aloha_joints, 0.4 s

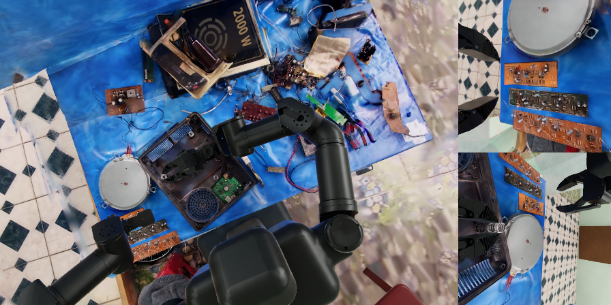R joints 104 -154 -62 -92 -63 -3 9, 376 129 92, 4 85 -52, 100 -6 0, 17. L joints -131 60 -163 -141 23 62 -35, 290 375 111, 3 27 -96, -99 13 1, 58. Camera 245 -57 1401, 7 -4 -100, -49 -87 0
[-2.294, 1.045, -2.849, -2.462, 0.406, 1.083, -0.617, 0.62, 1.810, -2.682, -1.076, -1.613, -1.093, -0.056, 0.163, 0.17]

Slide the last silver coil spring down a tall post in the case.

[-2.294, 1.045, -2.849, -2.462, 0.406, 1.083, -0.617, 0.61, 1.841, -2.713, -1.079, -1.555, -1.074, -0.092, 0.178, 0.12]
